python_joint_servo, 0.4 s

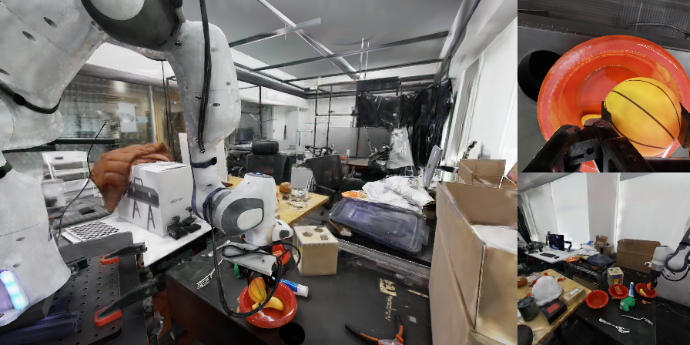R joints -32 45 9 -127 -34 171 -22, 475 -142 103, 0 1 -100, -47 88 1, 52. Camera 179 -564 558, 56 80 -20, 82 -57 0
arm.servo_j([-0.564, 0.789, 0.161, -2.210, -0.592, 2.977, -0.379])
arm.gripper.move(0.052)

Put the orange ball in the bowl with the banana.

arm.servo_j([-0.555, 0.850, 0.151, -2.141, -0.604, 2.988, -0.401])
arm.gripper.move(0.012)
